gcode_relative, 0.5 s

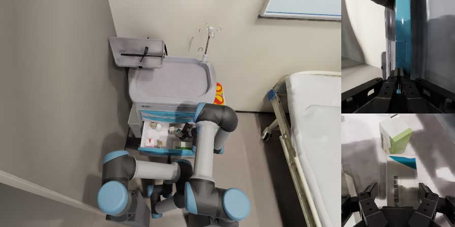R 605 -78 -351, 33 43 -84, 90 -42 14, 70. L 378 28 -304, 82 0 58, 58 0 -82, 1. Camera -119 31 1008, 57 0 -82, 4 -100 3

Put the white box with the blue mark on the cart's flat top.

T1 G91 G1 X-4.2 Y0.3 Z1.3 A0.3 B1.8 C0.0 S70.6
T2 G91 G1 X0.0 Y0.0 Z0.0 A0.0 B0.0 C0.0 S0.0
